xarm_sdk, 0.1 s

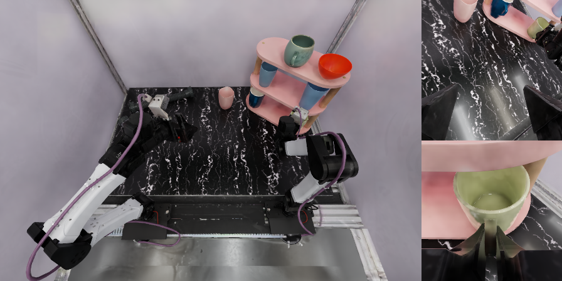R 389 -392 92, 72 -64 -26, -66 -75 2, 12. L 246 115 311, 76 -57 -29, -44 -80 41, 87. Camera -136 21 855, 51 0 -86, -2 -100 -2
right.set_servo_cartesian([389.3, -391.9, 91.9, 175.1, -74.9, -36.3])
right.set_gripper_position(113)
left.set_servo_cartesian([246.1, 114.8, 311.3, 125.9, -59.9, 21.1])
left.set_gripper_position(850)

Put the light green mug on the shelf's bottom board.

right.set_servo_cartesian([398.9, -388.2, 89.4, 179.1, -75.4, -38.6])
right.set_gripper_position(0)
left.set_servo_cartesian([246.1, 114.8, 311.5, 125.8, -59.9, 21.1])
